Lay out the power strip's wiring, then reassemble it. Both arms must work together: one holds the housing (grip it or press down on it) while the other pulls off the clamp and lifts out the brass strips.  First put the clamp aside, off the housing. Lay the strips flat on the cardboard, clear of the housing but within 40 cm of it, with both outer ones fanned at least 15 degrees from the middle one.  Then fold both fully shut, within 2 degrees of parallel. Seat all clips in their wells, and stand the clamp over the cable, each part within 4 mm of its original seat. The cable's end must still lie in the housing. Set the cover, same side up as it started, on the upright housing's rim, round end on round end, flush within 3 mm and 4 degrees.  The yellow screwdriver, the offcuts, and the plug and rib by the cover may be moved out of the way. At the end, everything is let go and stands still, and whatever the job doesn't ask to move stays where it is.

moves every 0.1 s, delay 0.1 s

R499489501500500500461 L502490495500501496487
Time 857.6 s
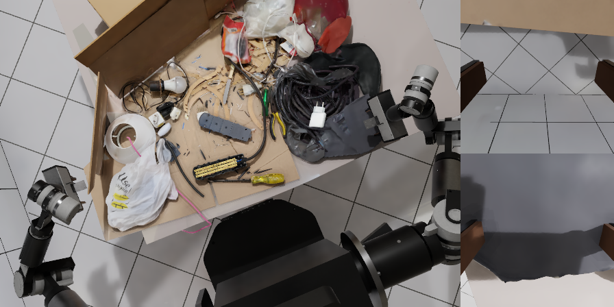C586 R616845300500600502465498594074e662837292 L379845245498600498539499408074e354815180

R497478501500500500461 L504480490500501492487
R490465503500500500483 L507466483501502488500
R484454504500500500495e468464535 L510454477501503484500
R467459504e463462533 L516449476499503485500
R455468505 L521448475499503486500
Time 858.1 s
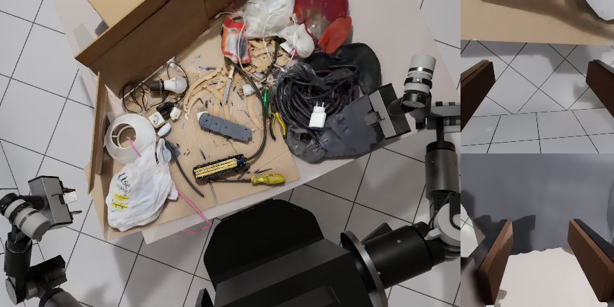C586 R609828300500600501465499594036e649827302 L384828236520598498534491406062e351810178

R447477502501500501500 L528450475498503489500
R444483499500500502500 L534452476496503493500
R444488494498501504500e464482507 L538455479496503496500
R443492491498502505500e468485503 L542458480496503498500
R445495489498502506500 L549468491497504499500
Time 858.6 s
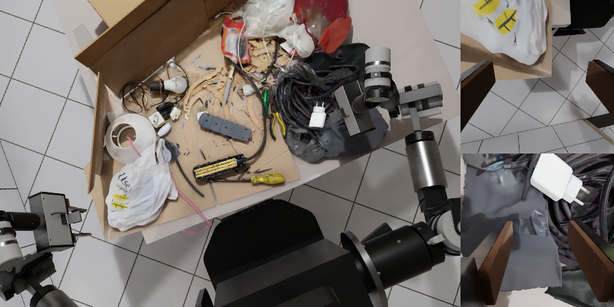C586 R579818300495600500467499594036e624815309 L402801222535593489527479406062e350797186

R444497486497502507500 L555478502498503500500
R444498485497502507500 L554495517500502501500
R444498484497502508500 L551511531502503502500
R446501482497502507500 L548519535503502502500e545518543
R447503480497502506500 L545523537504501502500e547523537
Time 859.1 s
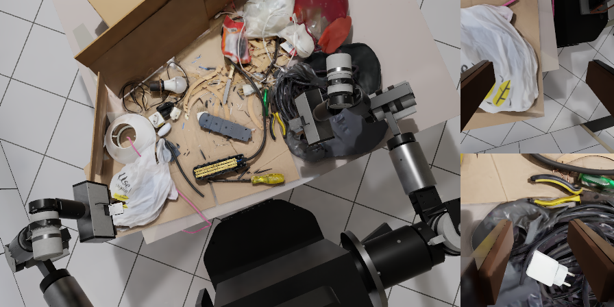C586 R548816292481598495471499596036e604815304 L431798231533593488523479405062e363791206

R448505476498501506500e462512475 L547524536505501502500
R449508473498500506500e461515470 L548524534505500502500
R449509470498500506500 L549524531506499501500
R452510471499500505500 L550524529508499500500
R456510473498500504500 L546522526507499501500e539519514
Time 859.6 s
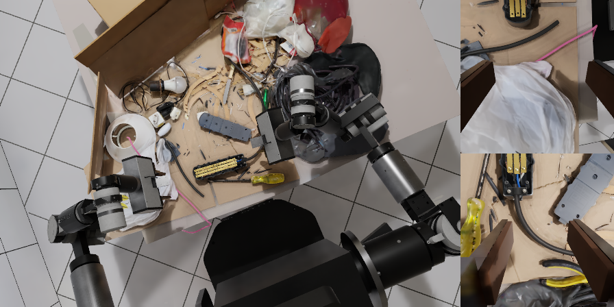C586 R519820278469595492473499596036e587819292 L457811251531595499525491404062e386800221

R460509475498500503500e474509472 L541520523506499501500e537517512
R472506482499500502500e480508476 L530513515504499500500
R482503487499499502500 L518508509503499500500
R492502495 L509504505
L502501500
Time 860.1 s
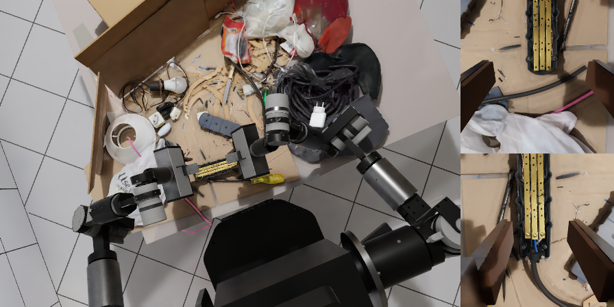C586 R502823268464593489473500596036e577822282 L474819260530595509527500404062e399806225

hold
hold
L501505501e496499499
L504516502e484495495
L504529502501500499500e471491491
L501539500e463490486
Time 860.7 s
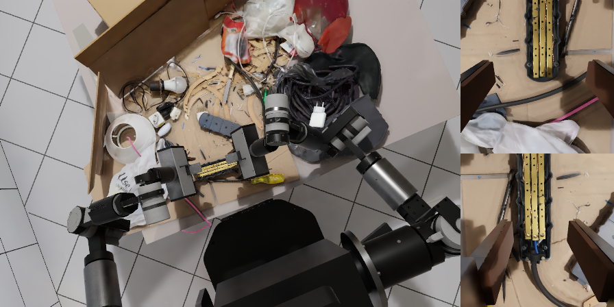C586 R502824268464593489473500596036e577822282 L476824261531595509527500404062e395805224

L497543497500500499500e464488485
L494538495e469490485
L494525495e481493491
L497509498e493497496
hold
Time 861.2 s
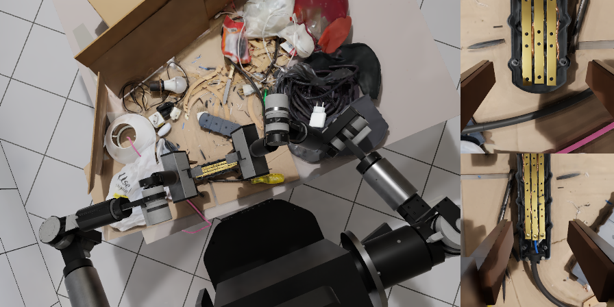C586 R502824268464593489473500596036e577822282 L475841259533594509527500404062e380801218

hold
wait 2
R505509501501500497500 L503510501499499499500
R511519502502500494500 L507520502
R516529503502500492500 L505519501e515535494
R520536504503500490500 L502516500e515535492
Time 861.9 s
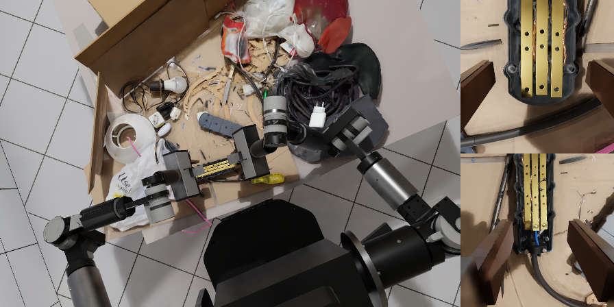C586 R506830269470595491473500596036e579824282 L476847260533594509528500404062e382806217

R516528503502500492500 L503509499500500499477
R510518502501500495500e502510492 L501503499500500500477
R505509501e499507493 L500501500500500500493e509514497
R500502498 L500500500500500500495e509514497
L501500499500500499495
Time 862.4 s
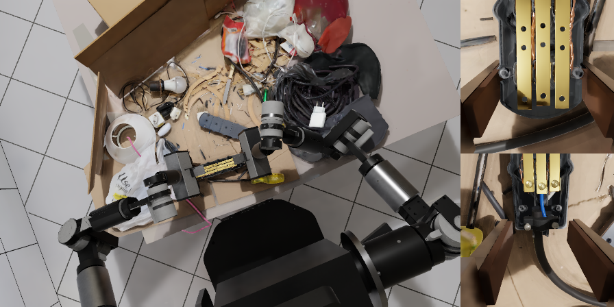C586 R512840270480598494473500596036e582829280 L477850260533594509528500404044e387816214

L500500500500500500495
L500500500500500500505
hold
hold
hold
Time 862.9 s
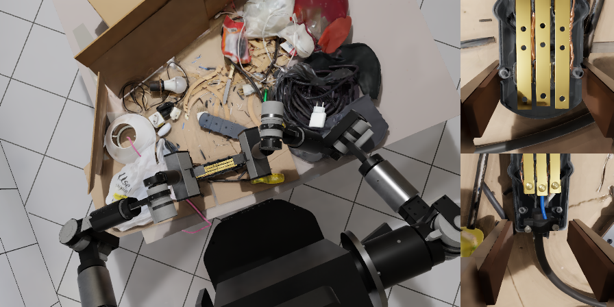C586 R512840270480598494473500596036e582830280 L477850260533594509528499404044e387817214

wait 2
R500506501
R499513501
R500512501
R501508500
R500504500500500500485
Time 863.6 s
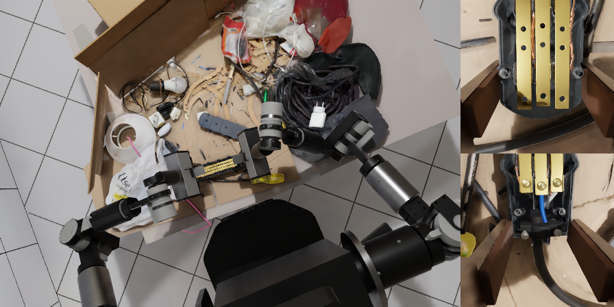C586 R512845270480598494473500596036e584832279 L477850260533594509528499404044e387817214

R500501500500500500485
R500500500500500499495
hold
hold
hold
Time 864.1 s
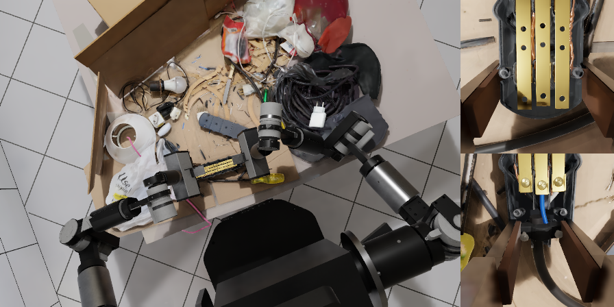C586 R511845270481598494473501596025e583832279 L477850260533594509528500404044e387817214

R500500500500500500506
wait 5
R501494500
R501488500
R511490497502500494500
R522493495504499488500
R526501494505499484500
R529508493506500480500
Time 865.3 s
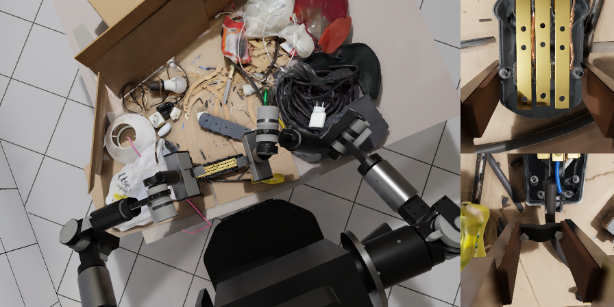C586 R519842268495600498472500596025e580828280 L477850260533594509528499404044e387817214

R519518495504500488500
R508527498502499497500
R505522499
R503513499e505511494
R501508499e502508494
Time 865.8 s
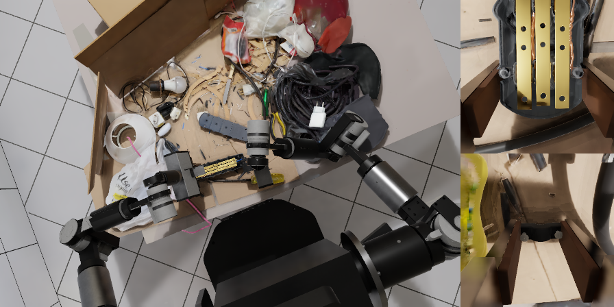C586 R526851267509599503472499596025e581831278 L477850260533594509528499404044e387817214

R500505499
R500503500
hold
R500500500500500500514
R500500500500500500510
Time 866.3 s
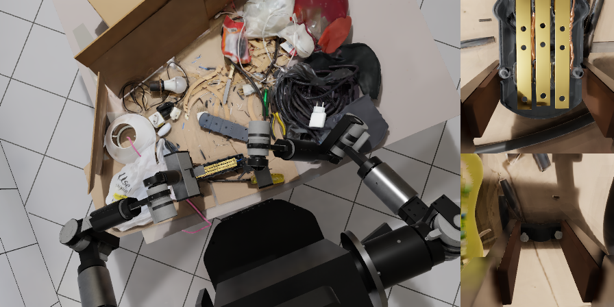C586 R526853267509599503472499596029e582832277 L477850260533594509528499404044e387817214

hold
hold
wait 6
R500491500
R499482500
R490472500
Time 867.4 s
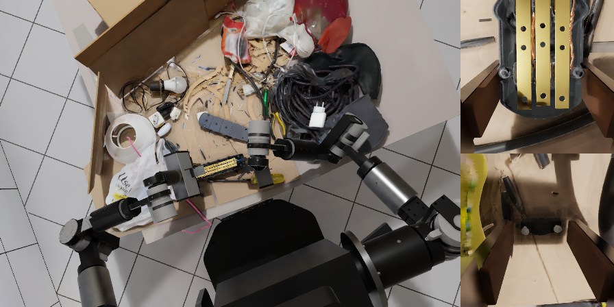C586 R526851267510599503472500596035e580831277 L477850260533594509528499404044e387817214

R483465500499500501500
R470476499498500506500
R459490499497500511500
R458497499497500512500
R457500499497500512500
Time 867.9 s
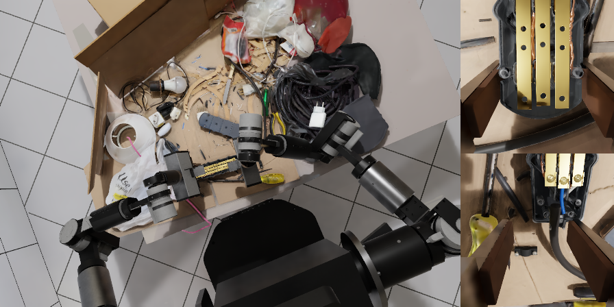C586 R511840266498600500472500596035e572822277 L477850260533594509528499404044e387817214

R467501499497500509500
R478501499498500506500
R490500500499500503500
Re498502495
Re498502495
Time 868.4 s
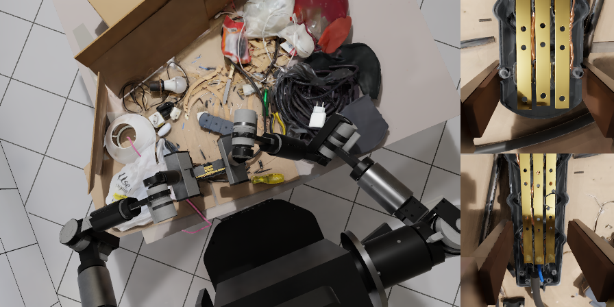C586 R498840266485599496472500596035e570822275 L477850260533594509528499404044e387817214

hold
hold
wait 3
R499507499
R499514499500498500500
R500513500
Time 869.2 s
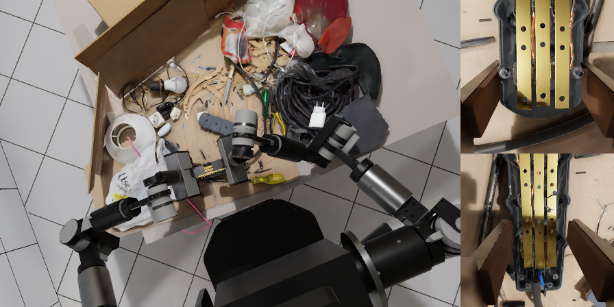C586 R497842266485599496471500596035e570824273 L477850260533594509528499404044e387817214

R500510500
R500505500500500500465
R500501500500500500465
R500500500500500500476
R500500500500500500476
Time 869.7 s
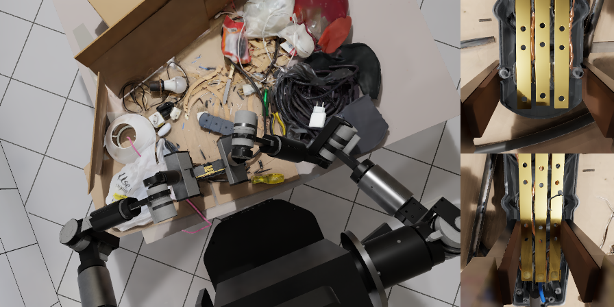C586 R497845266485599496470500595024e572825273 L477850260533594509528499404044e387817214

R500500500500500500476
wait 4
R500494500
R500488500
R500482500
R500478500
R499487500
R499497500
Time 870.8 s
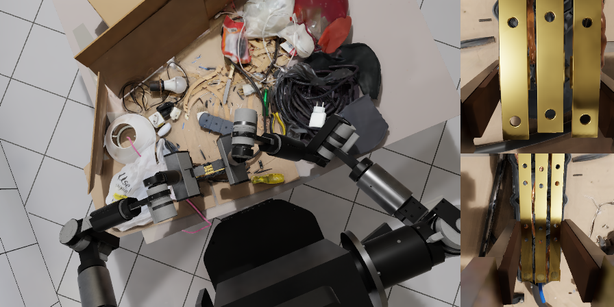C586 R498837266485599496470500595024e569821274 L477850260533594509528499404044e387817214

hold
hold
L500500500500500500516
L500500500500500500516
hold
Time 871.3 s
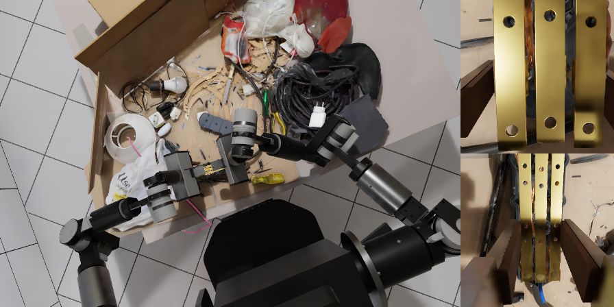C586 R497837266485599496470500595024e569821274 L477850260533594509528499404057e387817214

hold
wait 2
L492489497
L483477495
L480464494e500496502
L480456493e503494505
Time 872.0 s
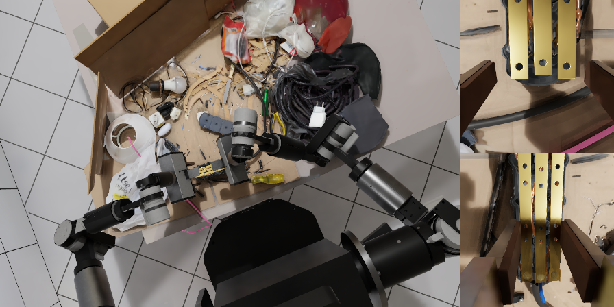C586 R497837266485599496470500595024e569821274 L472843258533594509528499404060e384814214

R496500509500507500490 L486453493
R491499519500514500490 L486451493
R488498525500517500490 L489463495
R487498529500520500490 L493476497
R486507525500519499490 L497489499e506499504
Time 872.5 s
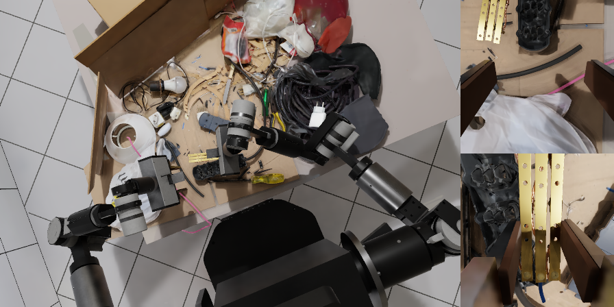C586 R493837275484599499493500600024e568819275 L464820254533594509528499404060e383805217

R484515520500516499490e494500492 L499498500e508507502
R487522509500508500490e497507489
R491528499
R495521498
R498513499
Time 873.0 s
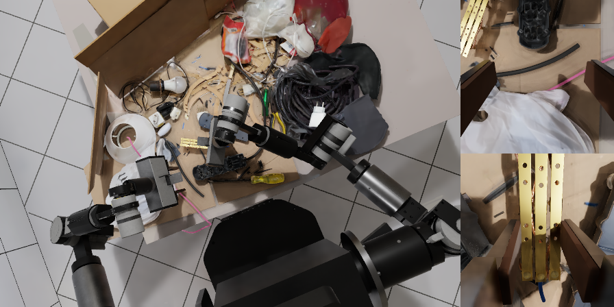C586 R486847282485599502512500599024e566820272 L463819254533594509529499404060e384805218

R500510500
R501509500
R500505500 Le505503501
Le505503501
R500500500500500500514
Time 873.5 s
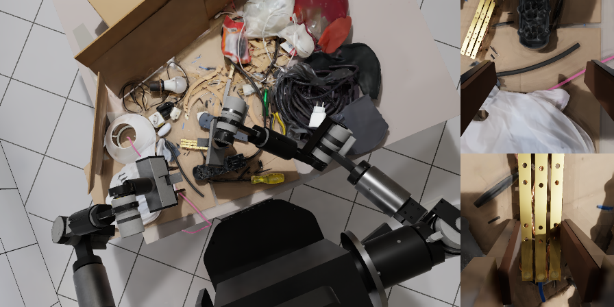C586 R486851281485599502512500599024e567822271 L463818254533594509528500404060e385806218

R500500500500500500512
R500501500500500500505
hold
hold
hold
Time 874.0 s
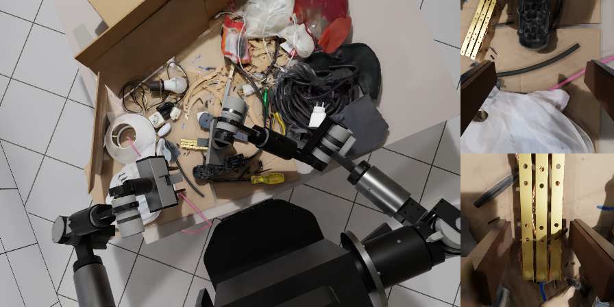C586 R486851281485599502512500599038e568823271 L463819254533594509528499404060e385806218

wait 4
R498491500501500502500
R496483500501500505500
R489490501501500513474
R483499502502500520474
R487502502501500517491
R491502501501500513500
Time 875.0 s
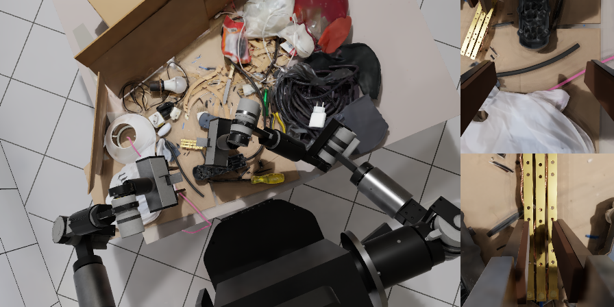C586 R480847282463593505511499599014e572829270 L463819254533594509528499404060e385806218

R496502500500500507500
hold
hold
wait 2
R500502501501500500500
R500505501
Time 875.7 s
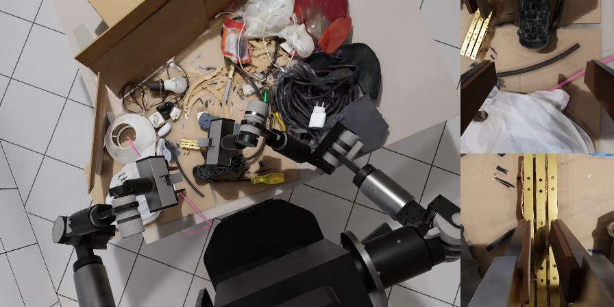C586 R478847282455589505511500599013e576834269 L463819254533594509528499404060e385806218

R500505500
R500503500
Re503498507
R500502500e503497508
hold
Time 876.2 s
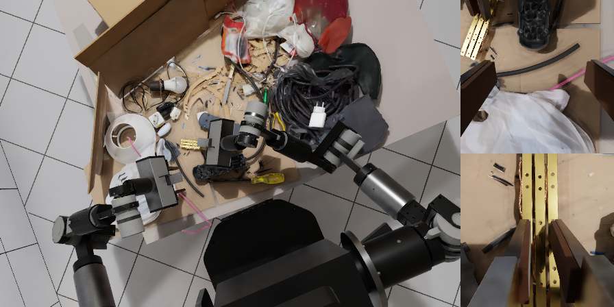C586 R478849282455589505511500599013e577834269 L463819254533594509528499404060e385806218

hold
R500500500
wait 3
R500501500
R500502501
R500502501
R500502500
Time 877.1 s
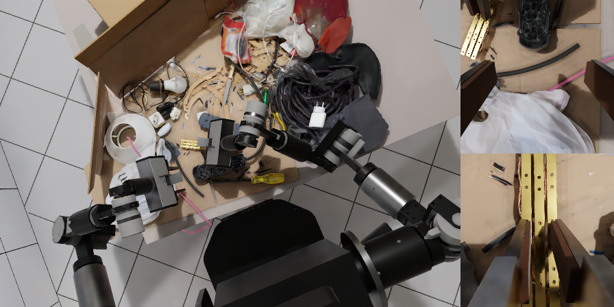C586 R478849282455589506511499599013e577834270 L463819254533594509528499404060e385806218

hold
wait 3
R501501501500500500507
R501501503500500500507
R501501503500499500512
R501501503500499500509
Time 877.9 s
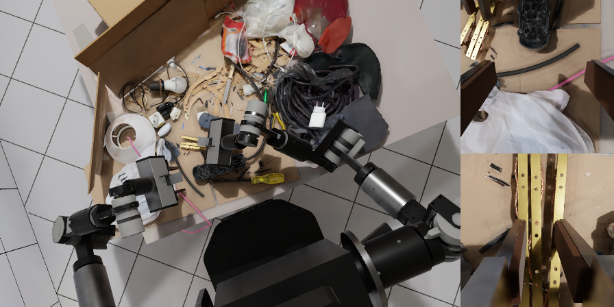C586 R478849283454589505511500599022e578834270 L463819254533594509528499404060e385806218

R501501504500500500511
R501501504500500499509
R500501502499500500500
R500501501498500500500e503498506
R501501499498500500508e502498506
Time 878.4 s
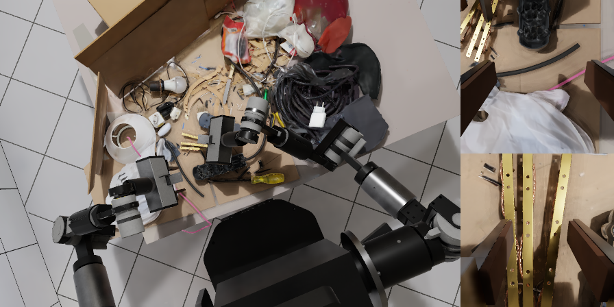C586 R478849284454589504511501599036e578834271 L463819254533594509528499404060e385806218

R500500498500500500508
R500501497500500500510
R500500497500500500509
R500500497500500500511
R499500497500500500508
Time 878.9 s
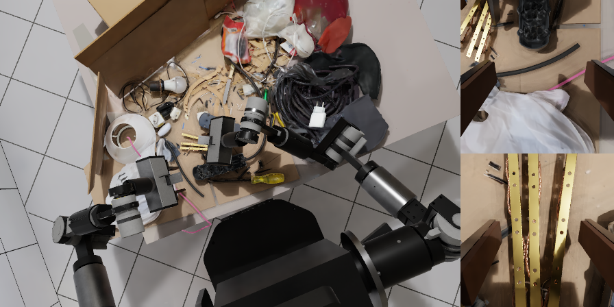C586 R478849283454589503511502599055e579834272 L463819254533594509528499404060e385806218

R499500498501500500500
R500500499502500500500
R500497500
R500494500
R500496500
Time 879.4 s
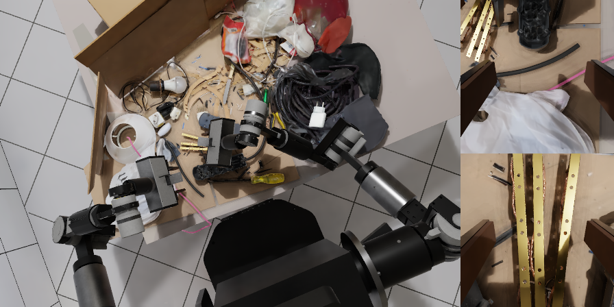C586 R478848282454589505511500599059e578834272 L463819254533594509528499404060e385806218

hold
hold
hold
R500501501500499500464
R500502502501499500464
R500501502501499499486
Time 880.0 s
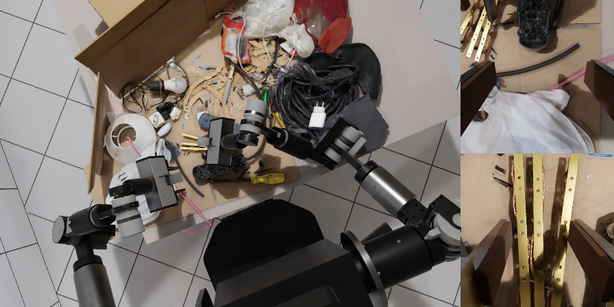C586 R478848283454589505510500599032e578833272 L463819254533594509528499404060e385806218

hold
hold
hold
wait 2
R500502500
R500504500
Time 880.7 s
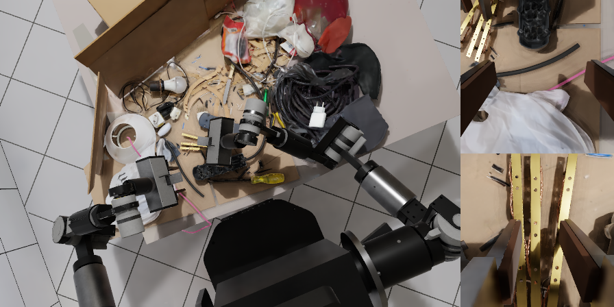C586 R478848283455589505509499600025e578833272 L463819254533594509528499404060e385806218

R500503500
R500502500
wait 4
R500501501500500500505
R500501502500500500505
R501501503500501500508
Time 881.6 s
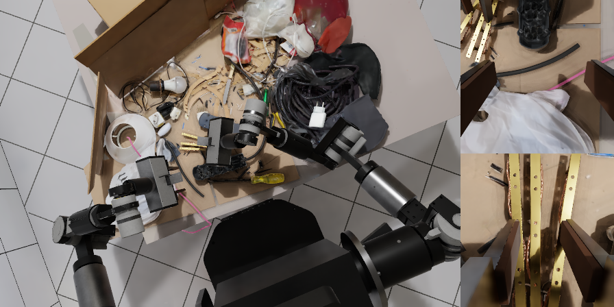C586 R478849283454589505509499600027e578833272 L463819254533594509528499404060e385806218

R501501503500500500506
R501501502500500500508
R501501502500500500506
R501501501498500500500
R501501501497500500500
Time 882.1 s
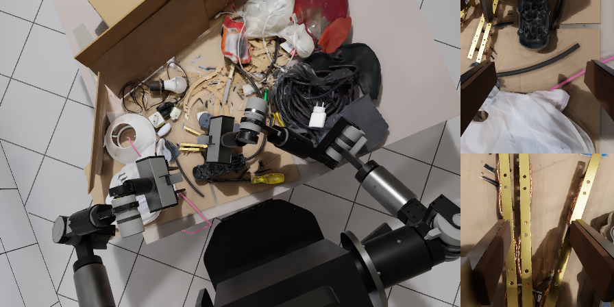C586 R478849284454589505510500600039e579833273 L463819254533594509528499404060e385806218

R500501499498500500509
R500501497500500499509
R500500497500500499511
R500500497500500500509
R500500497500500500510
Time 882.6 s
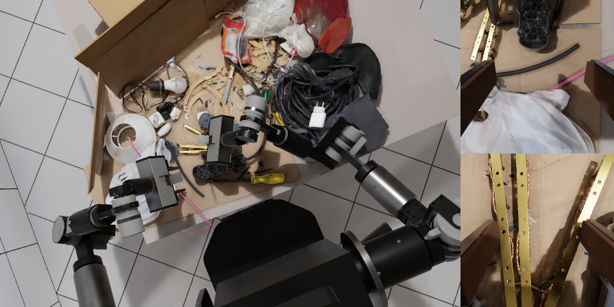C586 R478849283455589503510502600055e578833272 L463819254533594509528499404060e385806218

R500500496500500500508
R499500498
R500500500502500500500
R500497500
R500494500
